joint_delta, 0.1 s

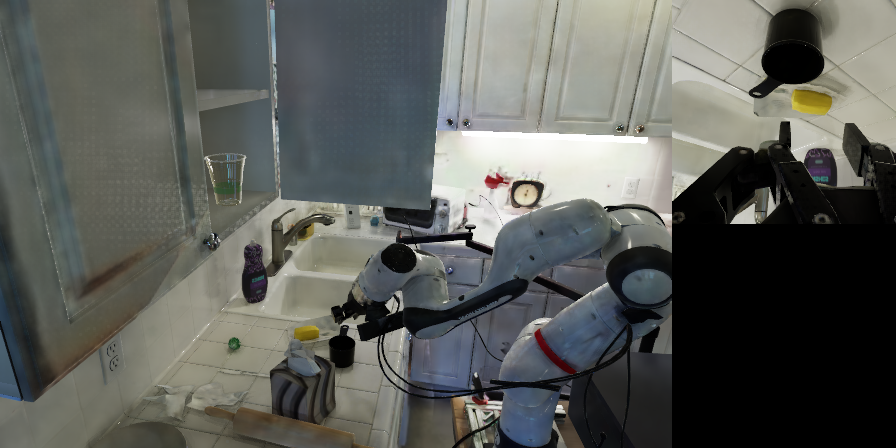R joints -32 -38 19 -158 -32 149 67, 424 -163 183, 34 -56 -75, 83 55 -4, 44. Camera 358 871 811, 9 -94 -34, -100 -9 0

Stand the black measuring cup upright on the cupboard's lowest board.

R439492548451466551601501
